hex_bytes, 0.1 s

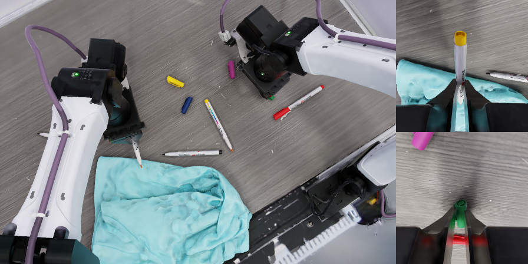R 154 744 245, -11 99 13, 73 -1 68, 13. L -141 698 128, 2 100 4, 95 -4 30, 9. Camera 759, 0 98 19, 100 0 0

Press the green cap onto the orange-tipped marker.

800800800800800800FFF7EA82F7E38047FA8EFFFF
